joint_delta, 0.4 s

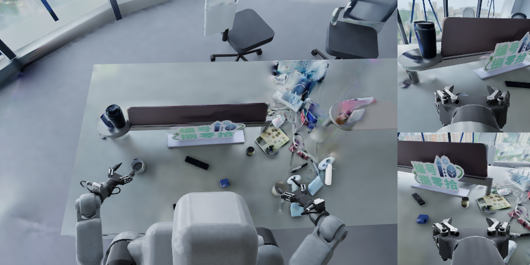R joints 83 -74 -85 115 4 -29 -78, 290 -462 217, 75 29 -59, 36 -93 0, 89. L joints 91 -58 -60 -114 -23 31 40, 411 339 194, 78 -39 -49, -41 -91 9, 89. Camera 17 -2 1394, 44 -3 -90, -4 -100 1

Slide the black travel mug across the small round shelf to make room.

L250613630727521483584500
